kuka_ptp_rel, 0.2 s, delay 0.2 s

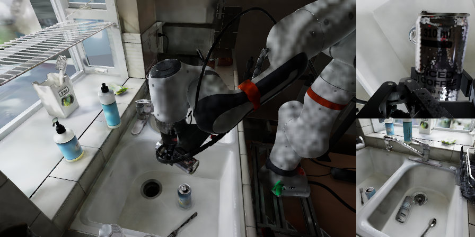R joints 7 -12 21 -126 -2 112 54, 420 213 150, -3 -13 -99, 43 89 -13, 57. Camera 308 615 666, 19 -74 -64, -97 -25 0

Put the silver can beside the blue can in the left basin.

PTP_REL {A1 -0.18, A2 5.60, A3 -0.72, A4 -0.97, A5 -2.22, A6 6.68, A7 -3.14}
GRIP(56.6)
